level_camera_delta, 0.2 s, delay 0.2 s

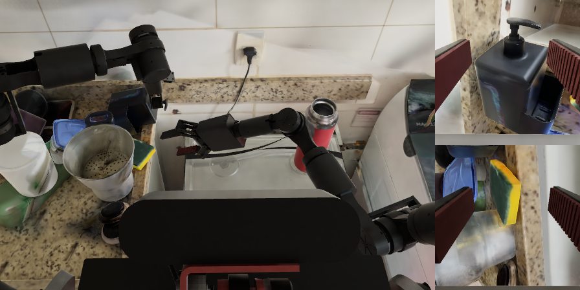R -142 861 695, -83 52 23, 51 86 -10, 68. L -191 801 839, -9 89 45, 11 46 -88, 68. Camera 941, -1 78 63, 100 2 0

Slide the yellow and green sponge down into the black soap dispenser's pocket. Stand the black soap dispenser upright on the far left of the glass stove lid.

R493502505500500500502 L500500500500500500502
